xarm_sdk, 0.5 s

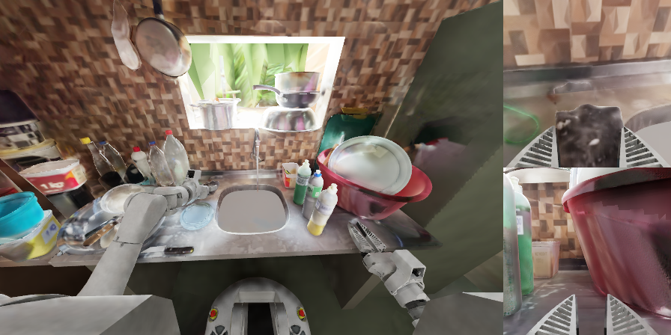R 261 -398 176, 100 4 0, 4 -100 0, 29. L 505 260 199, 86 -12 -50, -13 -99 1, 64. Base. Camera -118 27 679, 86 0 -50, 0 -100 0
right.set_servo_cartesian([261.0, -397.8, 176.5, -85.4, -89.8, -92.4])
right.set_gripper_position(204)
left.set_servo_cartesian([504.9, 260.1, 198.9, 179.3, -59.8, -7.0])
left.set_gripper_position(450)
base.move(0.0, 0.0, 0.0)

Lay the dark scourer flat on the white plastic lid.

right.set_servo_cartesian([260.9, -397.7, 176.4, -78.0, -89.8, -99.7])
right.set_gripper_position(213)
left.set_servo_cartesian([387.1, 293.7, 191.2, 180.2, -59.6, -9.4])
left.set_gripper_position(166)
base.move(-0.1, -0.1, 0.0)
